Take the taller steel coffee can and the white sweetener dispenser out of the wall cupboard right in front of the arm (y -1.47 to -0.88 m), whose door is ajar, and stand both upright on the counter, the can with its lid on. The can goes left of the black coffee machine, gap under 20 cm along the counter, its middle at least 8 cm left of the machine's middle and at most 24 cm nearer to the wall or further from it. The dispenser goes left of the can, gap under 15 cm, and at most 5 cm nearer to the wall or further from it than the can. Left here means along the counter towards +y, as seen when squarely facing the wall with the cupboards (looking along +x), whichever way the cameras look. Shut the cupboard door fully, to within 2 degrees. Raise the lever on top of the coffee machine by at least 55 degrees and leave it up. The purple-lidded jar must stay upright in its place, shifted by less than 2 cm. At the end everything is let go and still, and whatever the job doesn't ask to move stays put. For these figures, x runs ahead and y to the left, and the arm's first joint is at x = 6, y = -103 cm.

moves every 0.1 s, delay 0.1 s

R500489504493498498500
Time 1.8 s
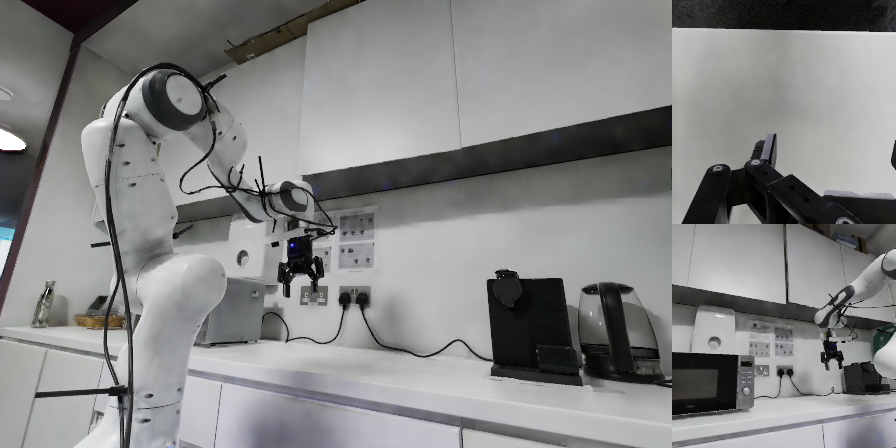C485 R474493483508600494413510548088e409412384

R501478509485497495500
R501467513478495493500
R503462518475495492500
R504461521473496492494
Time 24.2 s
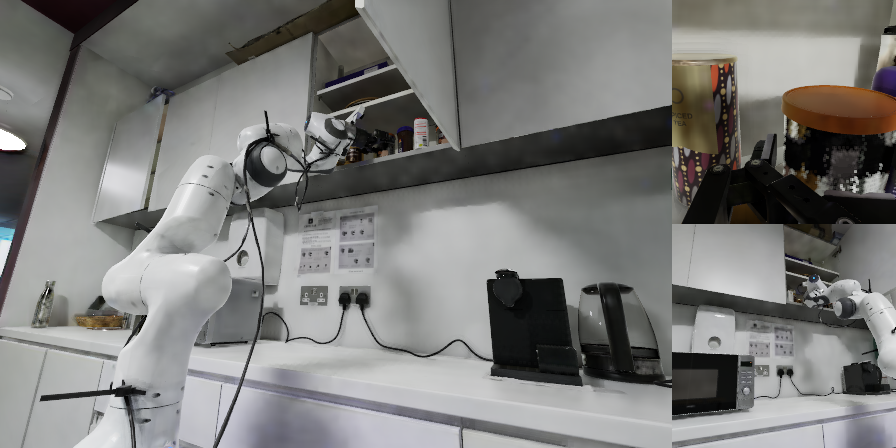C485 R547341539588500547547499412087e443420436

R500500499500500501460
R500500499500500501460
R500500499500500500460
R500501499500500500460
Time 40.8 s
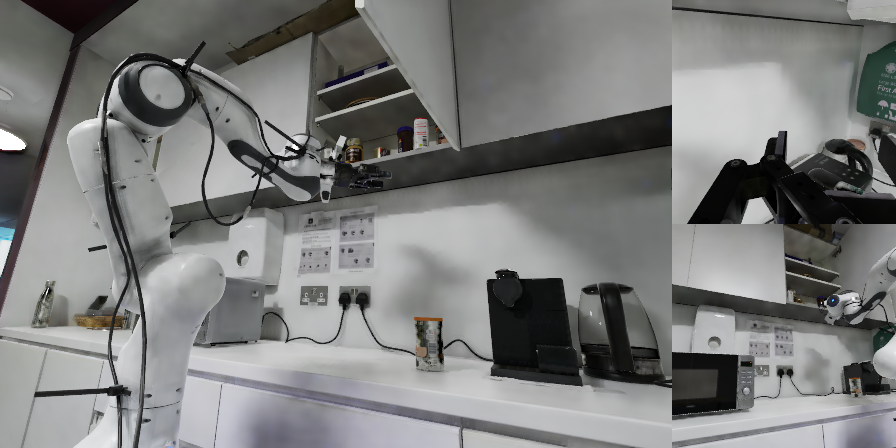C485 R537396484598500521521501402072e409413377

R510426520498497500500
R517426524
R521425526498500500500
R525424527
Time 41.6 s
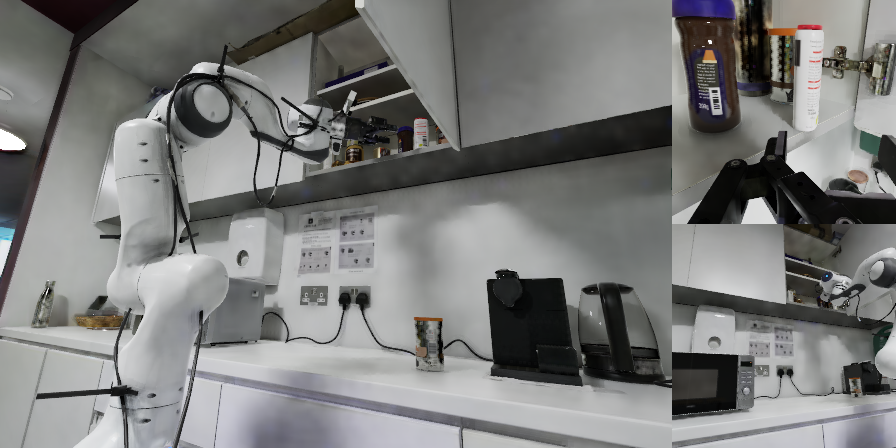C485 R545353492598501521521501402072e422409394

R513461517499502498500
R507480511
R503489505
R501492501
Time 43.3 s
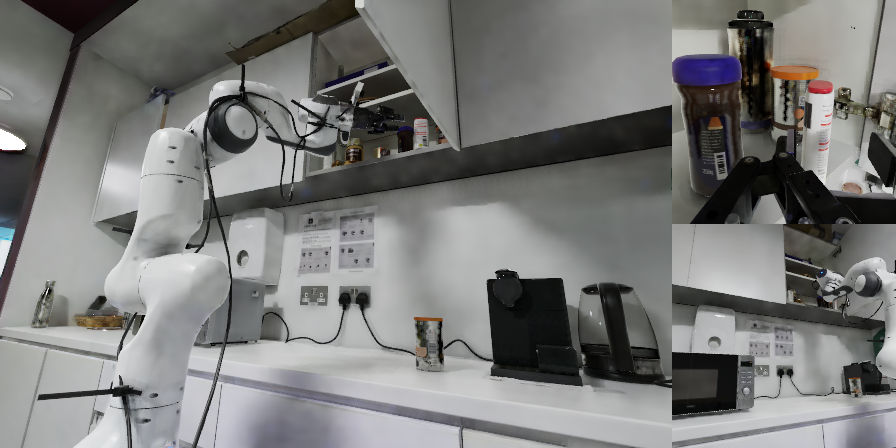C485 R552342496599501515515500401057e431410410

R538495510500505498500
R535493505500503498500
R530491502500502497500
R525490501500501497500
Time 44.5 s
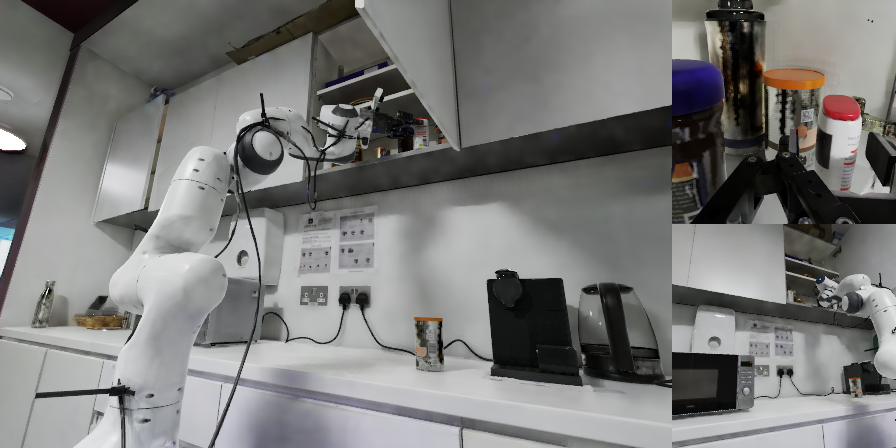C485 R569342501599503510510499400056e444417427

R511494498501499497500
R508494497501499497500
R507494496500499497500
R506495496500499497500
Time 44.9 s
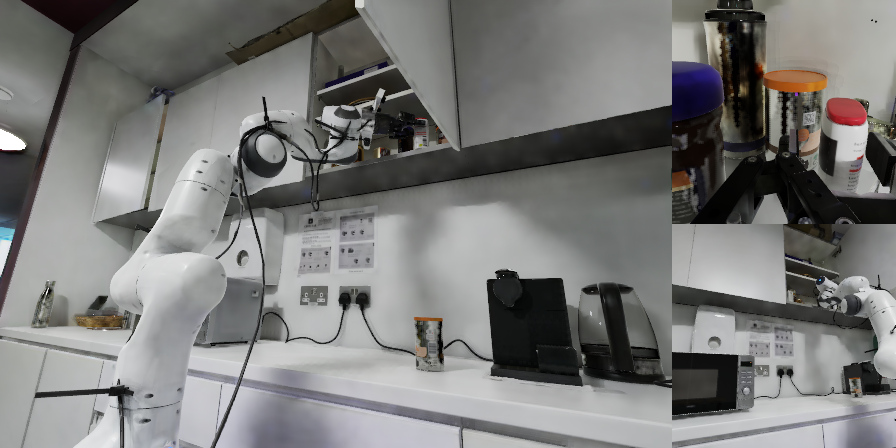C485 R570342501599503510510499400056e446418428

R507496497
R506497497
R504499498
hold
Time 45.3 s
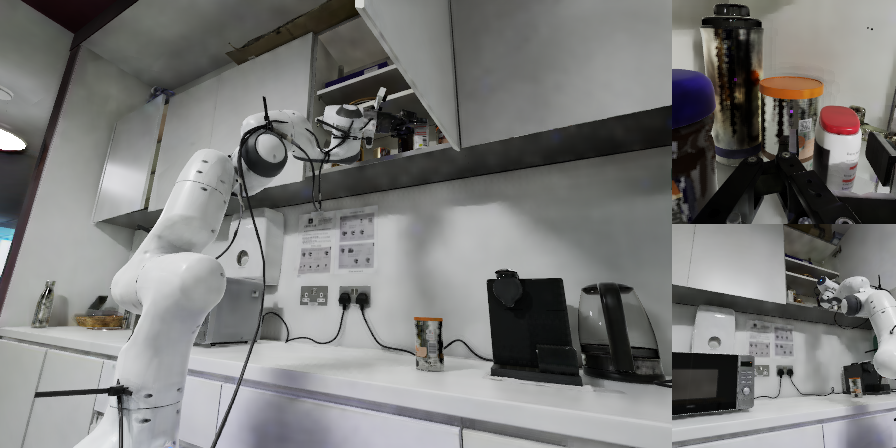C485 R572341500599500510510499401056e446418428

hold
R498501502
hold
hold
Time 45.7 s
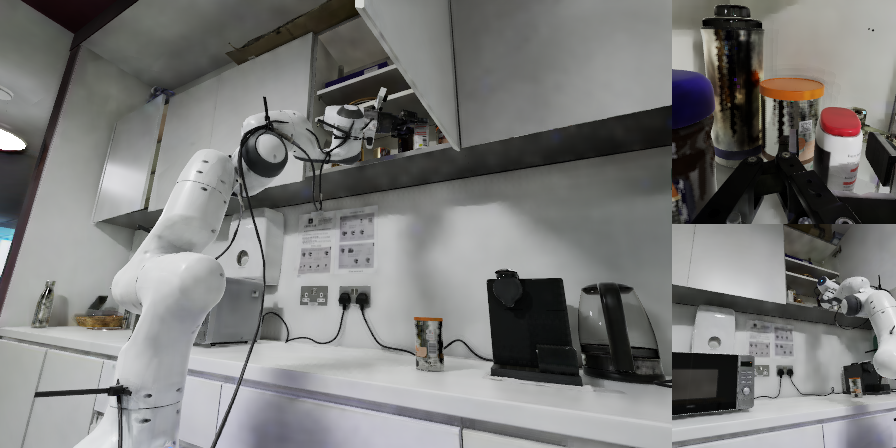C485 R572341500599500511511499401056e447418428

hold
hold
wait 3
R500500499500501500460
R500500499500501500460
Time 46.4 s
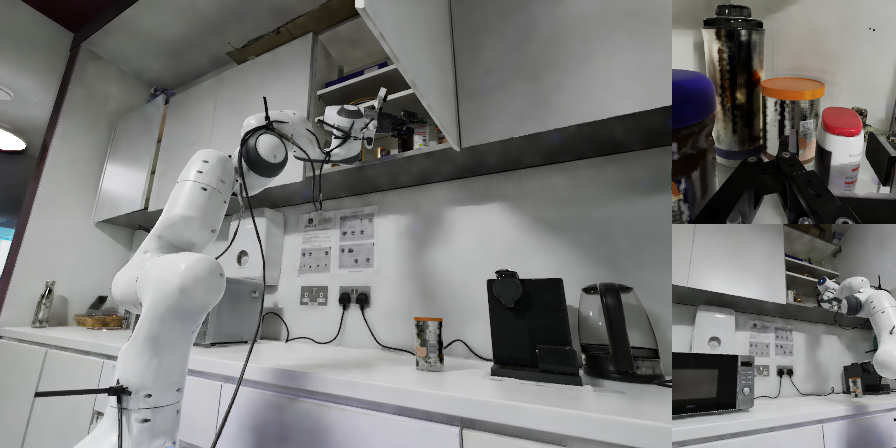C485 R572341500599500511511499401054e447418428

R500500499500501500460
R500500499500501500460
R500500499500501500467
R500500499500501500467
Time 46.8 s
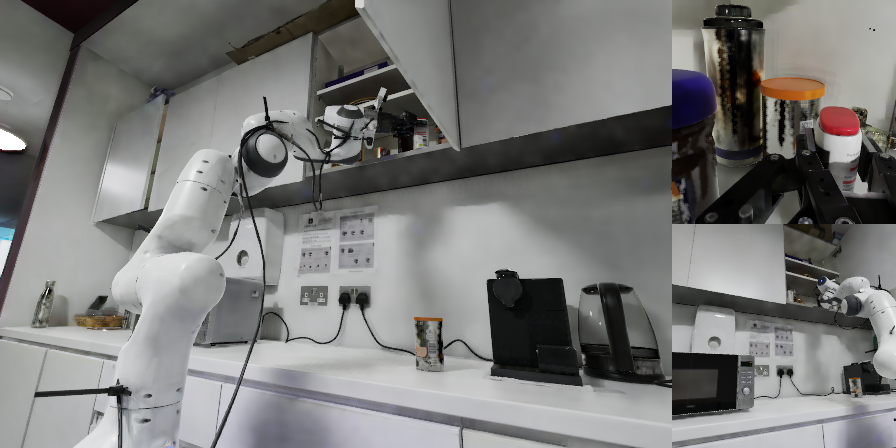C485 R572341500599500511511499401032e447418428

R500500499500501500468
hold
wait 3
R499497498
R498493497
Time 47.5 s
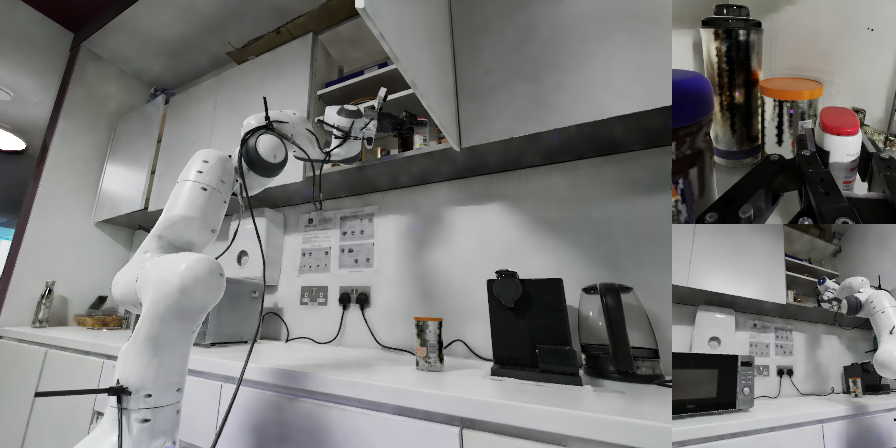C485 R572341500599500510510499401032e447418428

R497489496
R496486496
R497489498
R500493501
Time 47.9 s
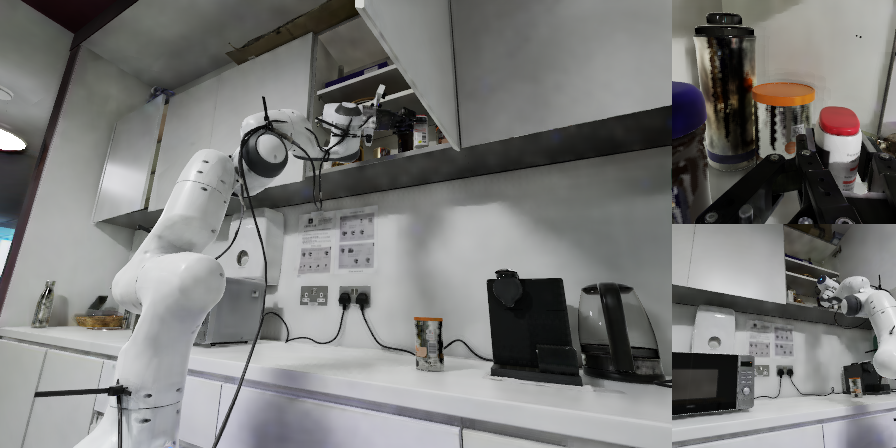C485 R571338498600500508508500400032e447418428

R501497503
R502498504
R502499504
R501498504
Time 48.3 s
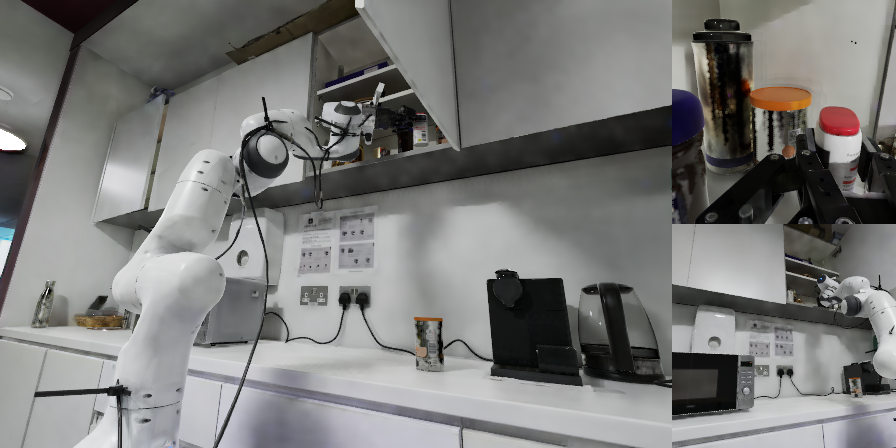C485 R570337498600500508508500400032e447418429

R501498503
R500498503
R500499502
hold
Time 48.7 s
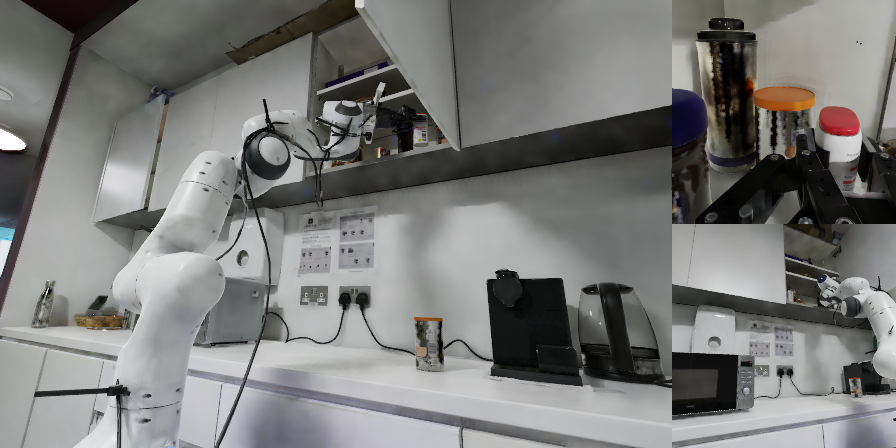C485 R571337498600500510510499400032e448419429

hold
R490499489
R480499477
R471499466
R470502469
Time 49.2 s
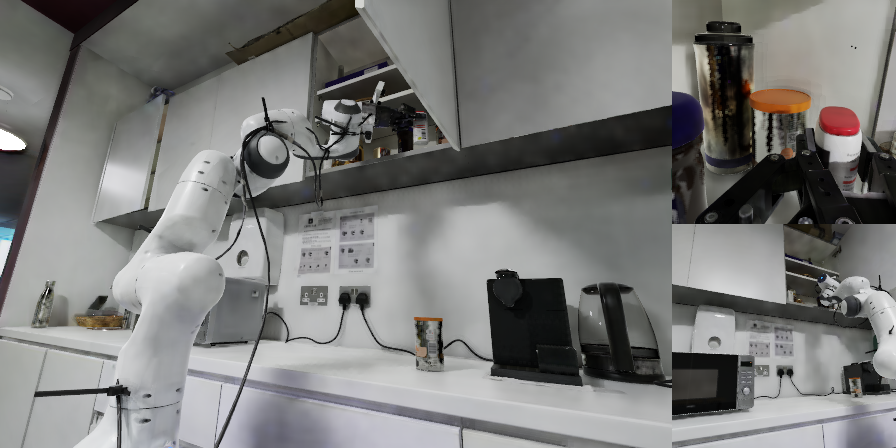C485 R569336496600499508508498400032e446418427

R466512469502497502490
R464521470501496502490
R465525473501496502490
R468539481501496502490
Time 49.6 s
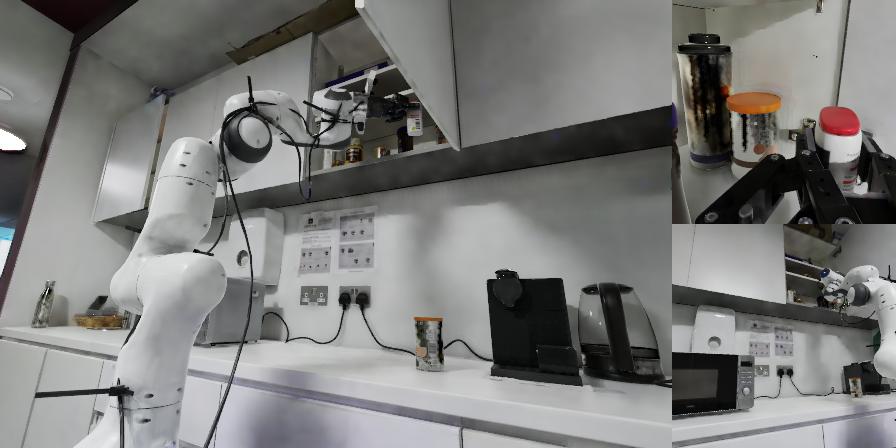C485 R562333486600499507507498400032e437412416

R472551489501496502490
R476559496501496501490
R479564500501495501490
R480565501501495501490
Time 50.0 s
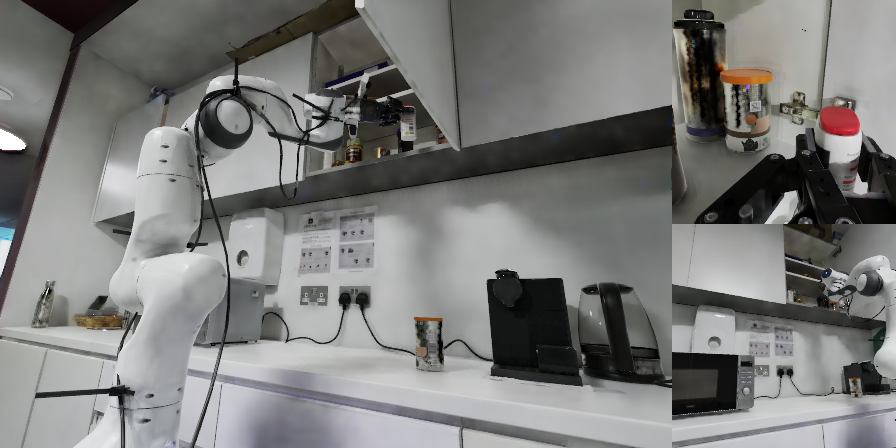C485 R556342483600500508508498400032e429409405

R481565501502495500490
R483553499502496500490
R483552498502496500490
R483552498502497499490
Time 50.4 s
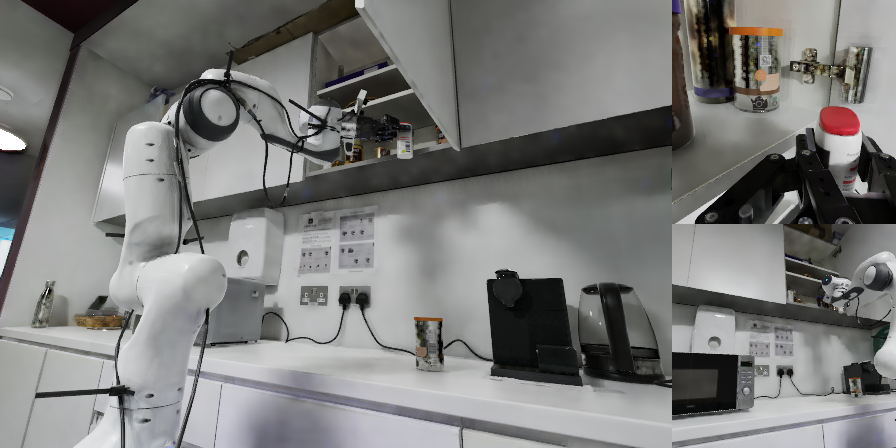C485 R554357485599501510510498401032e424409397

R482556498502497499490
R484548498502497499490
R484549498502497499490
R483550497502497499490
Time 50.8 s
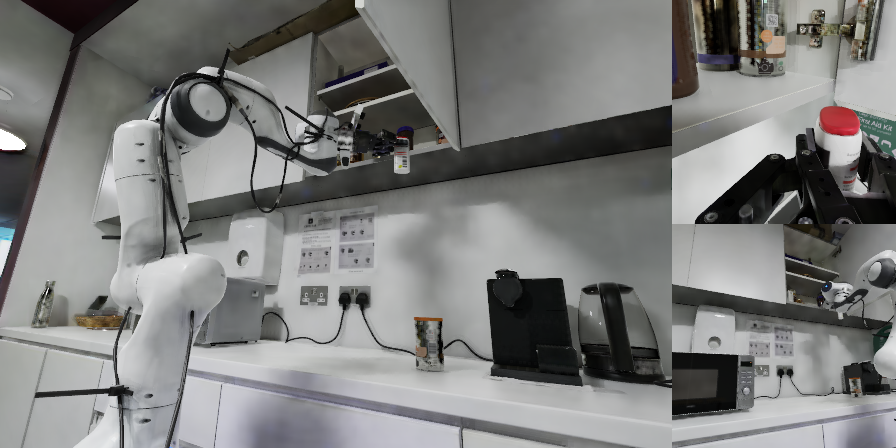C485 R551369486599501511511499401032e420409393

R483554498502496499490
R484546497502496499490
R484547497502496499490
R483549497502497499490
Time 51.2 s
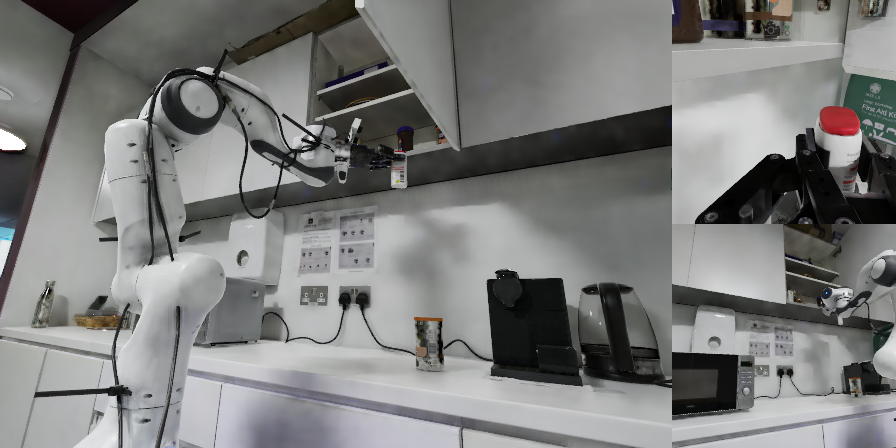C485 R549383488599501512512499401032e417410390

R482554498502497499490
R484546498502497499490
R484547497502497499490
R484548496502498498490
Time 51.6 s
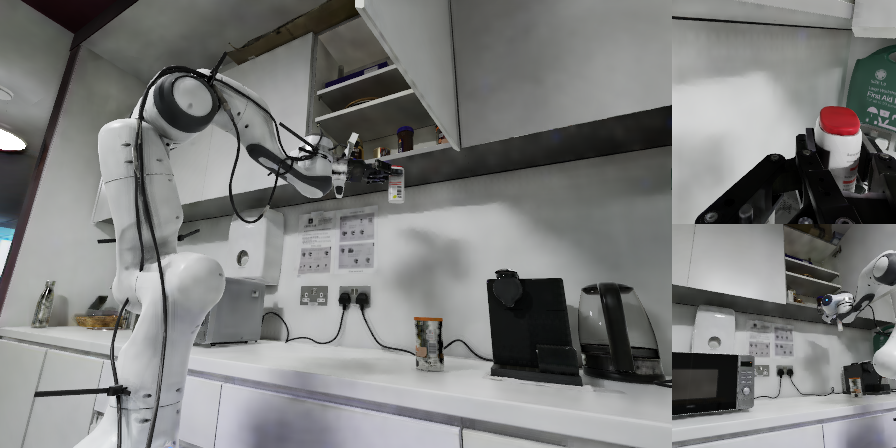C485 R547394489599502513513499401032e415410388

R484552497502498498490
R485544496
R485545495
R485545494502500498490
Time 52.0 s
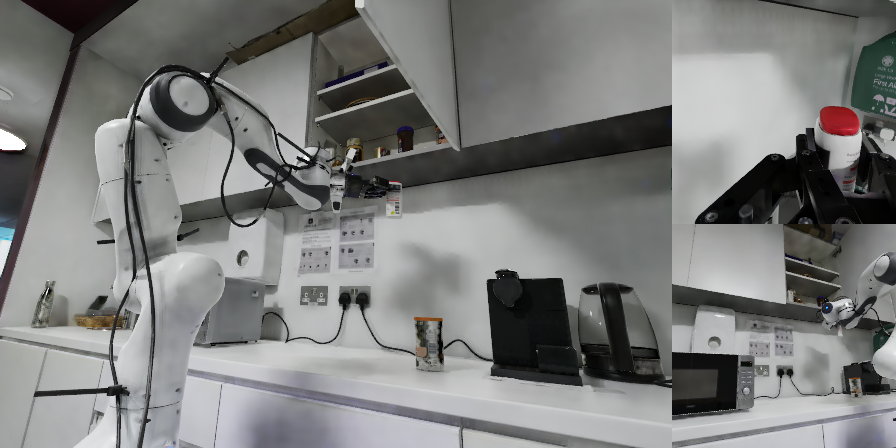C485 R546407491599502514514498401032e414410388

R485550495502501498490
R486542494
R486543495502501498490
R488544496503501498490
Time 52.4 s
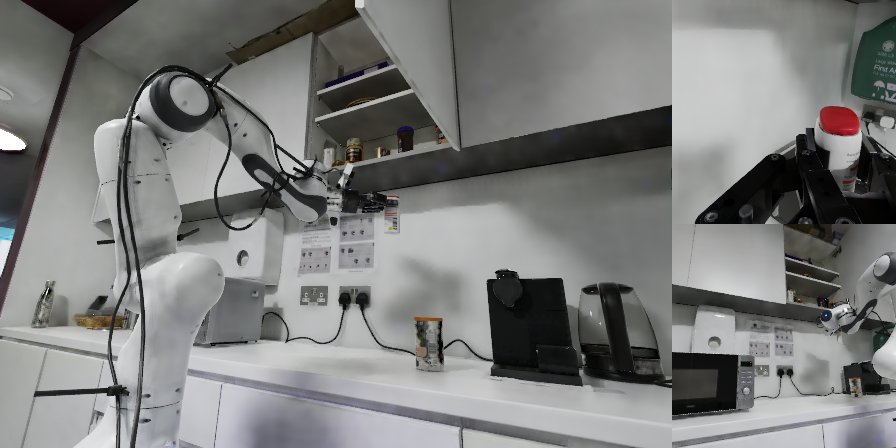C485 R544418491599502512513498401032e414410388

R488550497503502498490
R490542498502501498490
R491543499502501498490
R492544500502502498490
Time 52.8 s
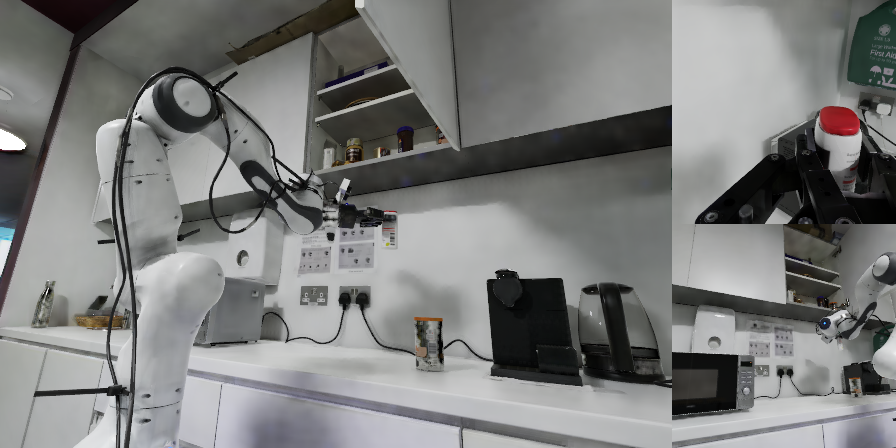C485 R542430491600502510510499400032e414410389

R492549500502502497490
R493541501502501497490
R493543502502501497490
R493544502502501497490
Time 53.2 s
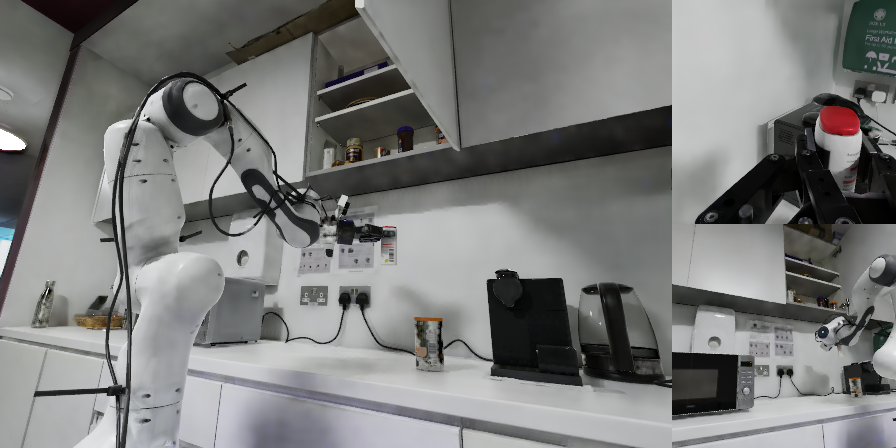C485 R542444492600503506506498400032e416410394

R492548502502502497490
R492540502502501497490
R492540503502500497490
R492541504502500497490
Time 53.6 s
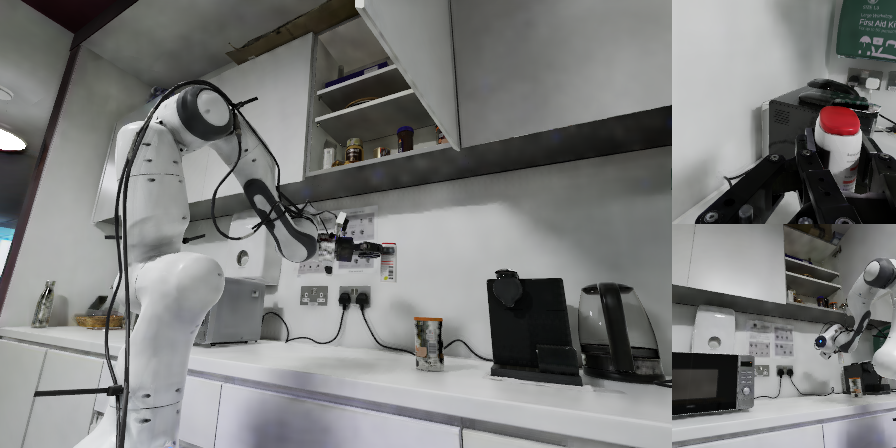C485 R542457493600503501501498400032e419409399

R491546504502501497490
R491538504502500497490
R491540506502500497490
R491541506502500496490
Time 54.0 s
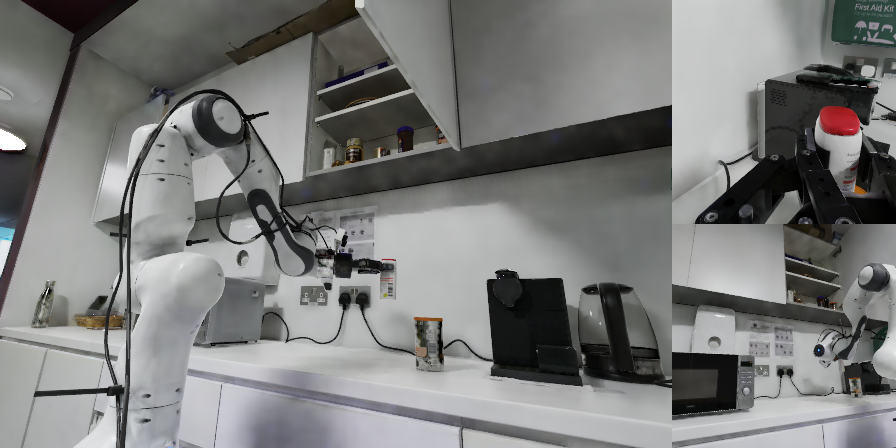C485 R542468493600503498498498400032e422409405

R491545505502501496490
R491538505502500497490
R491539505502500497490
R491540505503500497490
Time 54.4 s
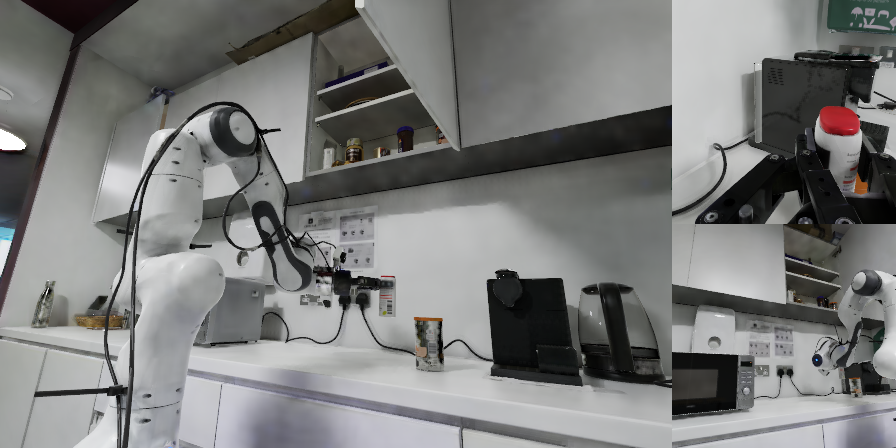C485 R541482494600503494495497400032e428410414

R492544505503500497490
R492533505503500497490
R493534504503499497490
R494532505503499497490
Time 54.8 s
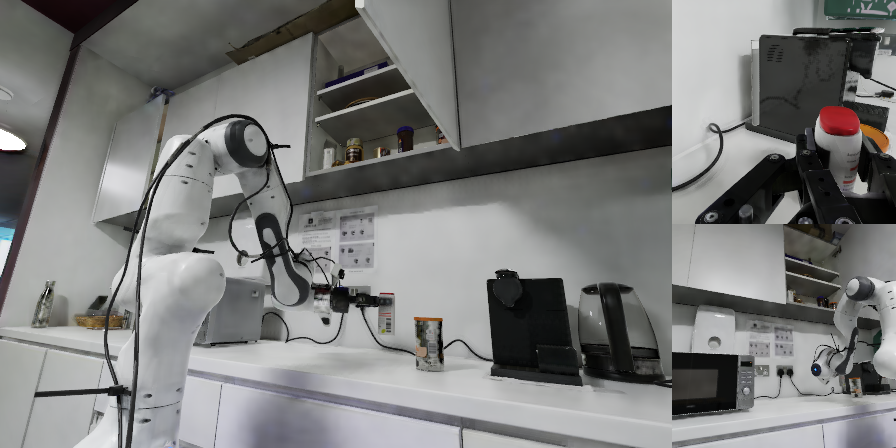C485 R540492495600502492492498400032e431412421

R494532504503498497490
R494524504502498497490
R494521505502498497490
R494516505503497497490
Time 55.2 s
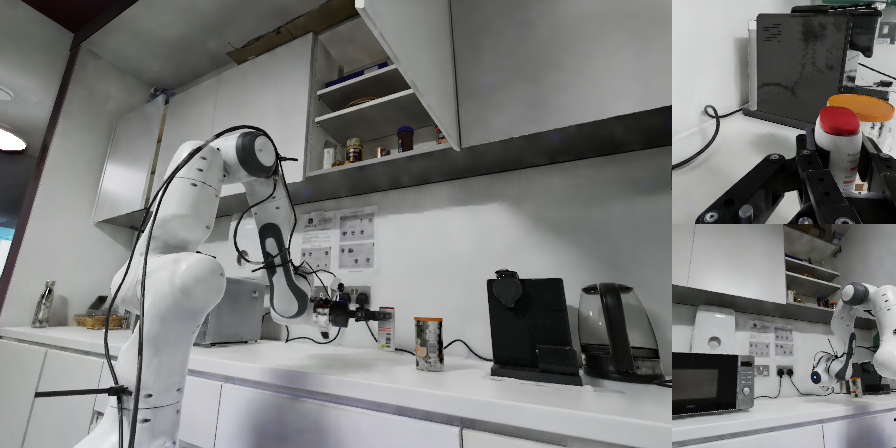C485 R540503495600502491491497400032e435415427

R494514505503497497490
R494512504503497497490
R494509504503497497490
R494507504503496497490
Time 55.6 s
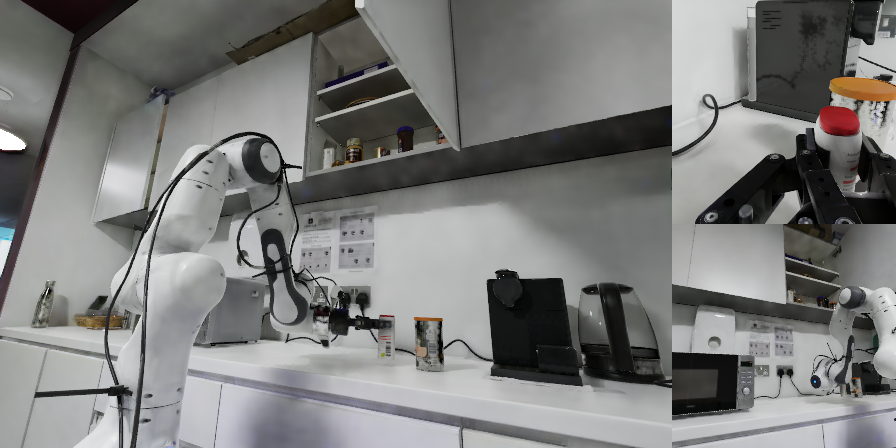C485 R540508495599503490490498401032e437416431

R494506504502496497490
R493506504502496496490
R493505504502496496490
R494503504503496496490
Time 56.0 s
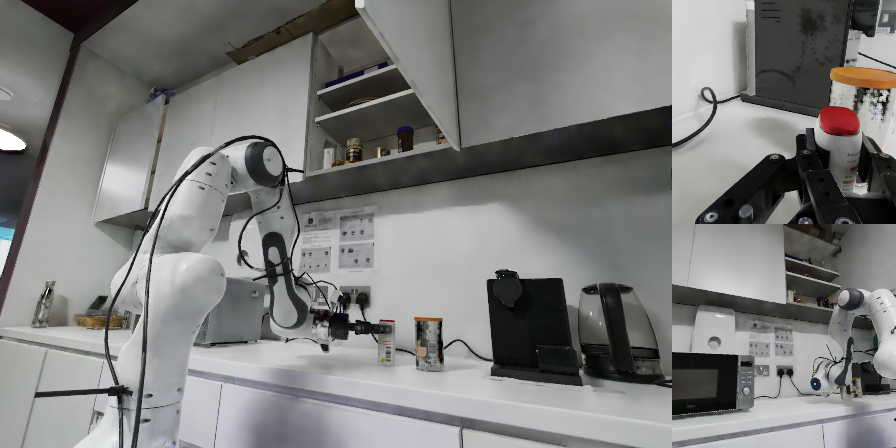C485 R540510495599503490490497401032e438417432

R494501505503496497490
R494501504503495497490
R494501504502495498490
R493501504502495498490
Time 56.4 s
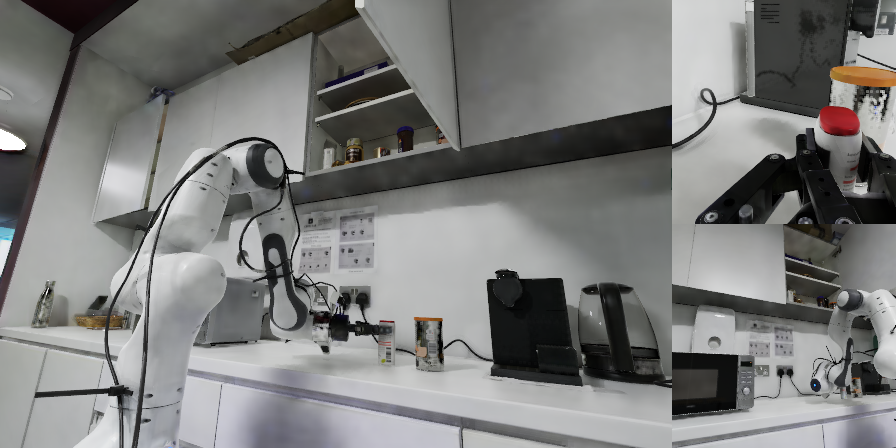C485 R540511495599502489490498401032e439418433

R493501504502495498490
R494501502502496498490
R495501500501497499490
R496501498
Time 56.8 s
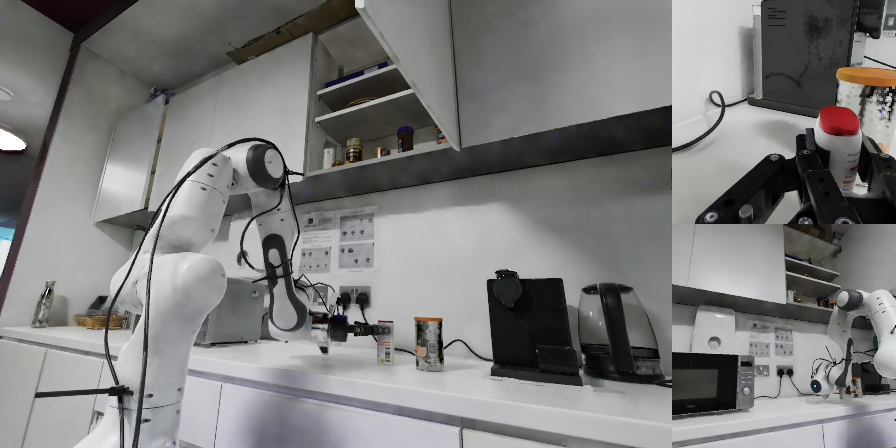C485 R539511496600500493493500400032e438418434

R497501497
R498501497
R498501497
R498501497
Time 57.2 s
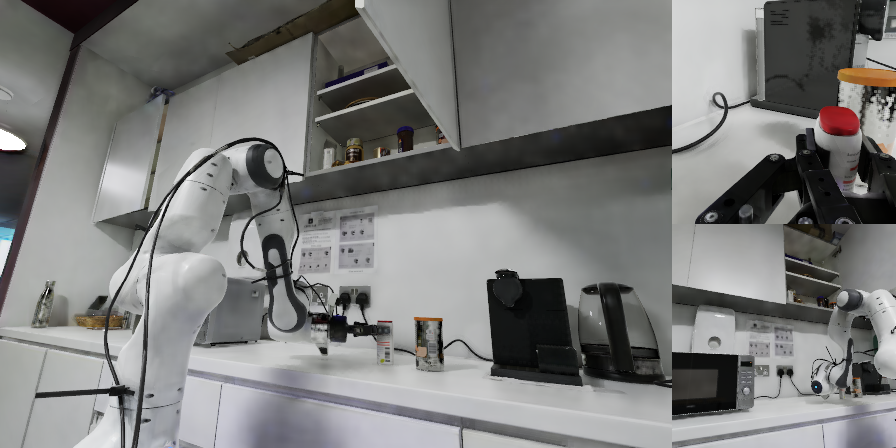C485 R539511496600499494494500400032e438418434

R499501498
R499501498
hold
hold
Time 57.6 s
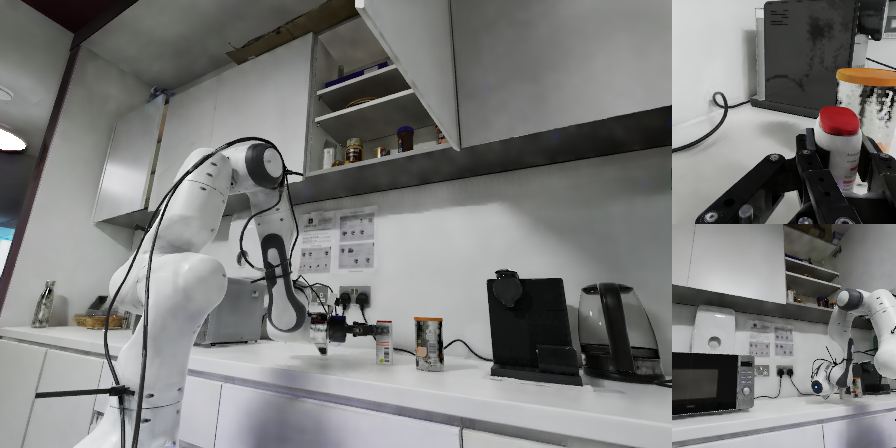C485 R539511496600499494494500400032e438418433

hold
R501501499500501501528
R501501499500501501528
R501501500500501501528
R502498500500501500520
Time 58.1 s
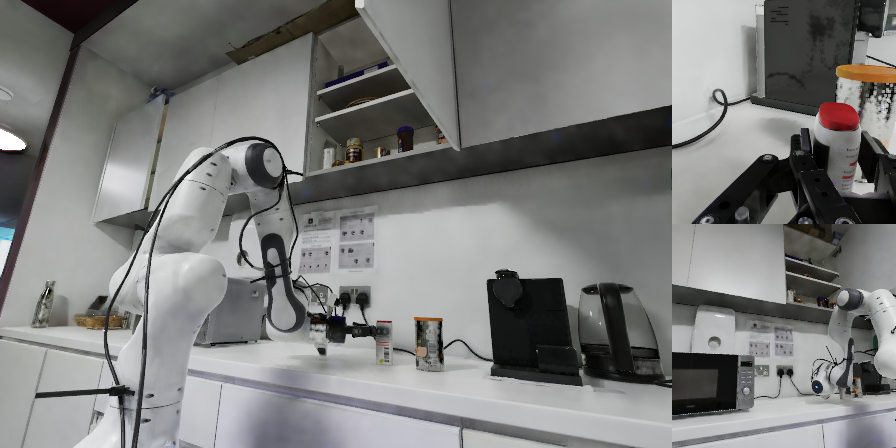C485 R538512496600501495495499400049e438417433

R502496501501501499511
R502496501
R502496501
R502496501
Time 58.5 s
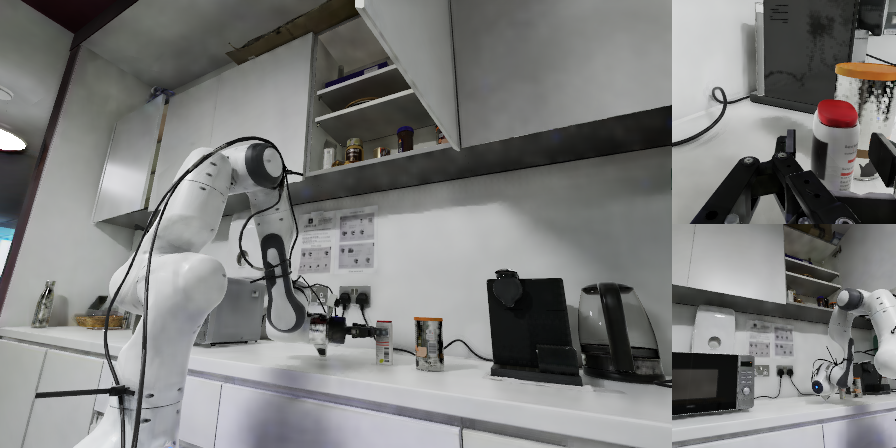C485 R538512496600501494494500400060e438417433

R502496501
R501497500
hold
hold
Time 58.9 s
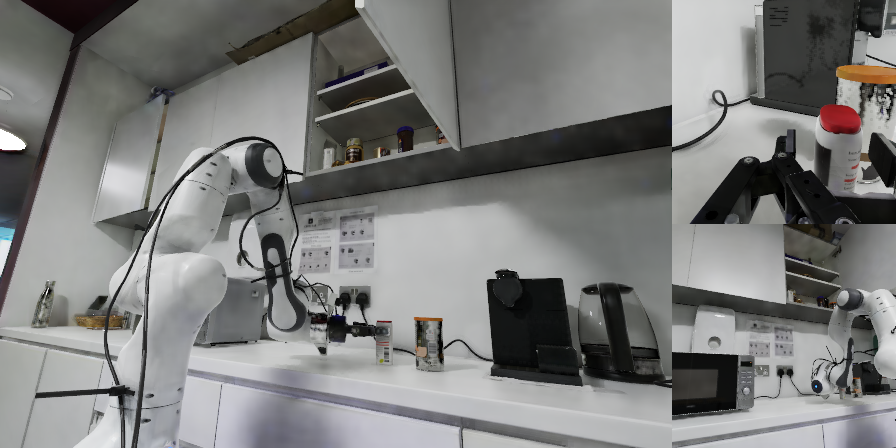C485 R539511496600500494494501400060e438417433

hold
R485496500
R471493501
R467493502
R466480502
R469468499
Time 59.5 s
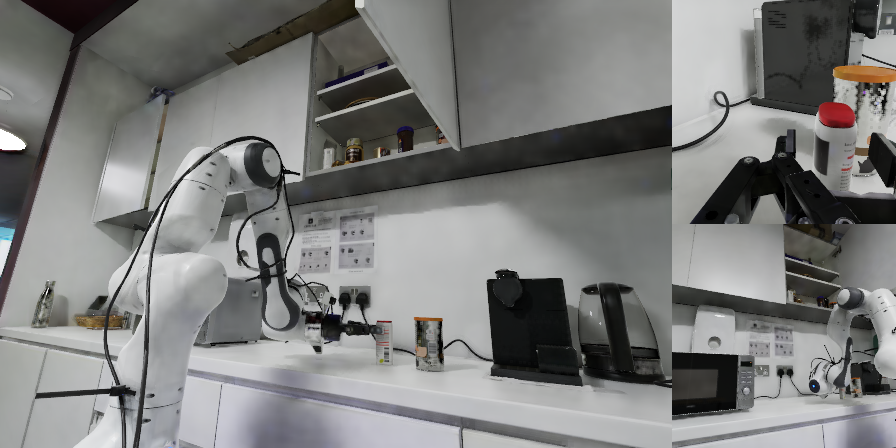C485 R532510497600500493493502400060e435416431

R482449497
R492434495
R506432491497500502500
R515438489498500505500
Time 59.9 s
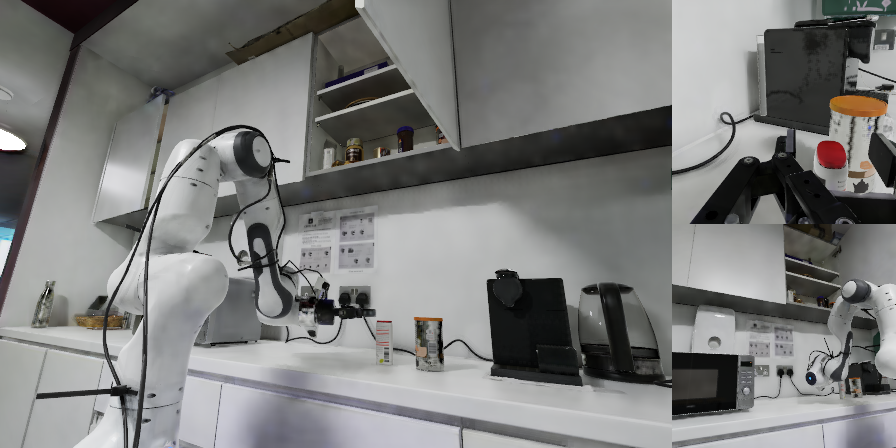C485 R530496498600498492492502400060e431413424

R526455484498501508489
R534468483499502509489
R534481485499502509492
R537490487499502510490
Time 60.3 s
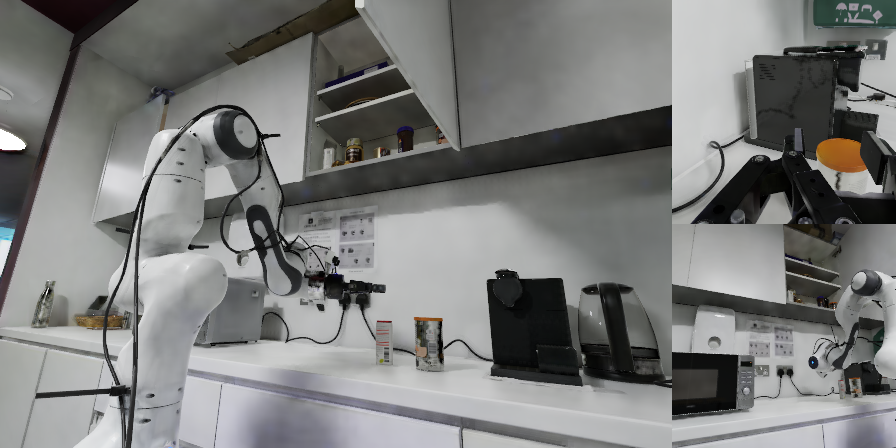C485 R537481492599503489489503401049e426410413

R540495488499502510490
R543496488499502511493
R532498493499501508500
R534499493499501508491
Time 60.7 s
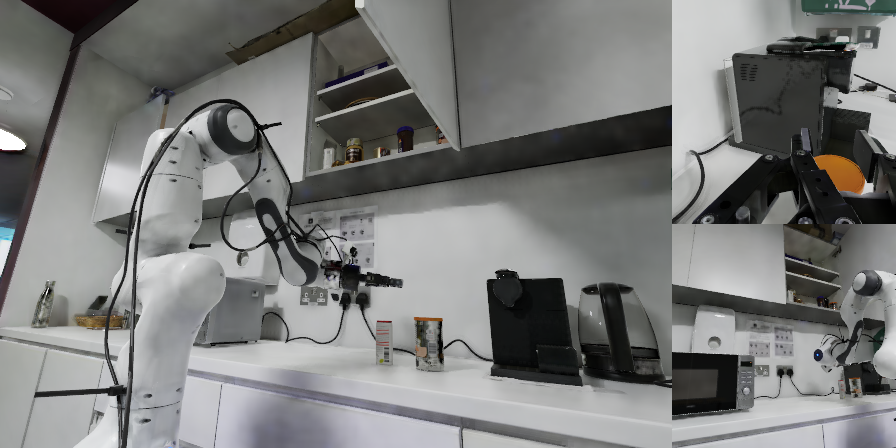C485 R548478486598511485485503401038e427410410

R536500493499502509491
R543501491499502511493
R536502495498501508500
R538502495498501508490
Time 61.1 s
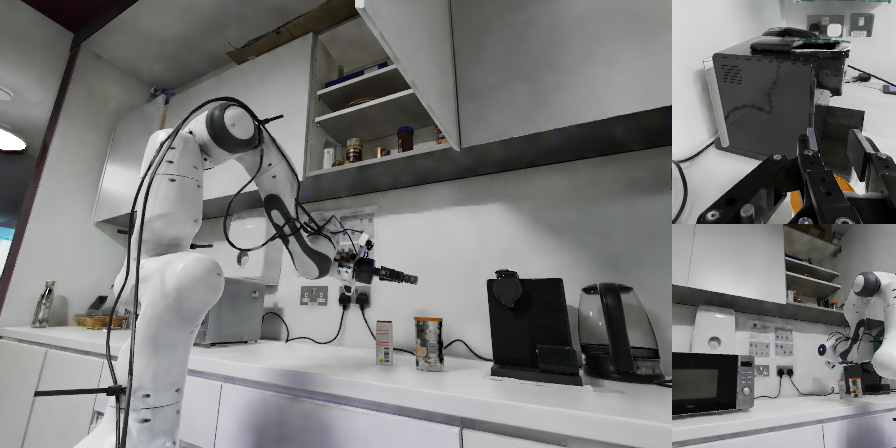C485 R558475482597519482481504402029e429410410

R540503495498502509490
R546503493499502510491
R538503496499501508500
R540502495499501508490
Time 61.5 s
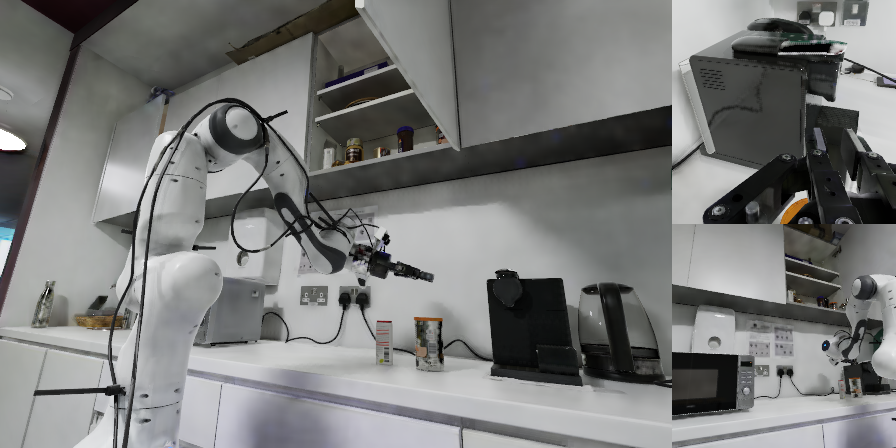C485 R568474477594526479477503403019e433411412

R542503495499502509490
R544502494499502509494
R539502497498501507500
R536503498498500507491
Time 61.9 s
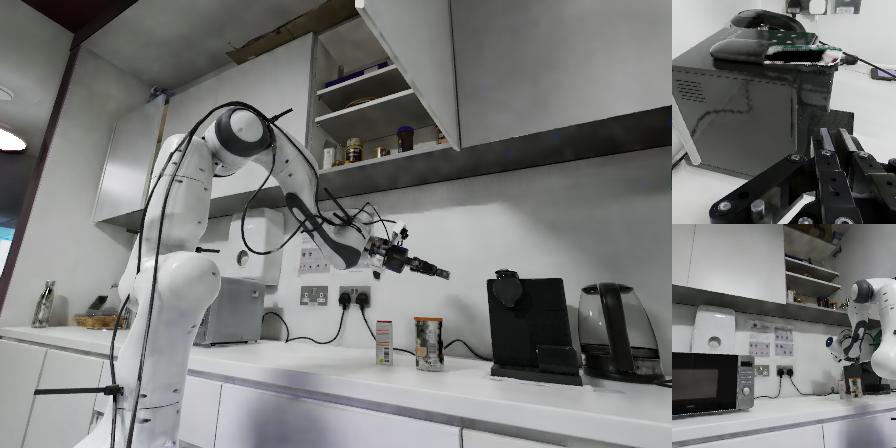C485 R578473472591533475473503404009e437412414

R532505500498499506490
R530504500498499506493
R527504500498499505500
R524504501498499505500
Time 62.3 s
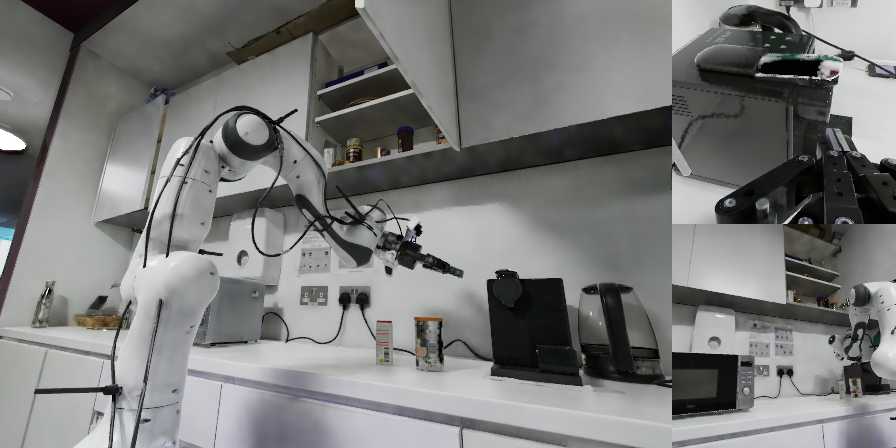C485 R585472470588538473470502405000e441413416

R521505502498499504500
R519505503498498503500
R518506503498498503500
R517506503498498503500
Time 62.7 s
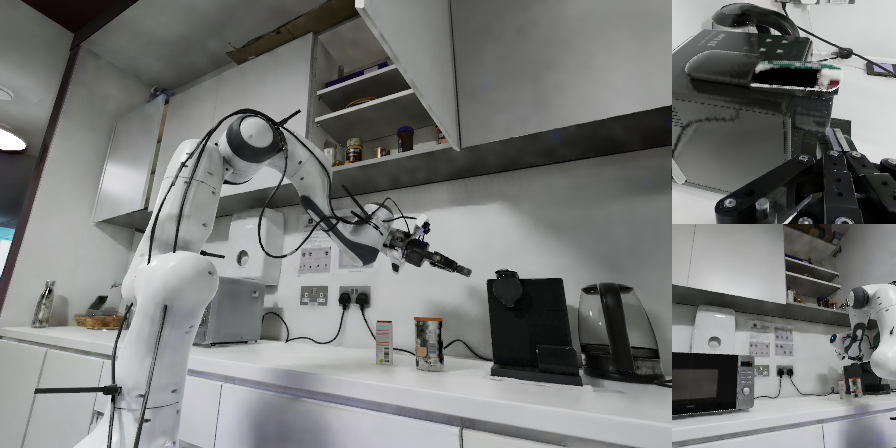C485 R589471468587541472469502405000e443414418

R517506502498498503500
R514505504498498503500
R512506505498498502500
R509506505498497502500
